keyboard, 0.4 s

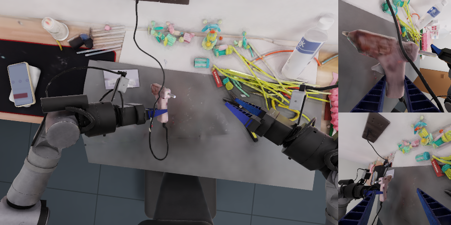R 155 528 30, -72 34 60, 55 82 19, 80. L -51 597 10, 83 53 18, 55 -83 -9, 34. Camera 699, -5 100 0, 100 5 0

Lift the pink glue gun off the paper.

R> a45 f10 s29 k4 q2 j14 x9 L> d10 r18 w6 k1 q5 l15 x34
